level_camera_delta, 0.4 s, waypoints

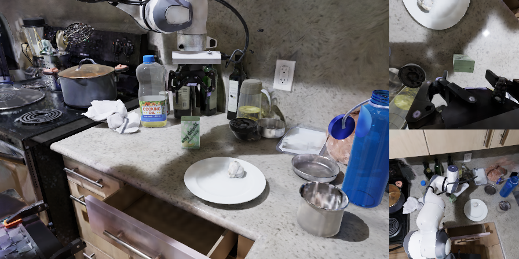R -10 305 872, 0 100 0, -100 0 -6, 88. Camera 624, 0 42 91, 100 0 0

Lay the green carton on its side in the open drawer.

R494571500500508500500
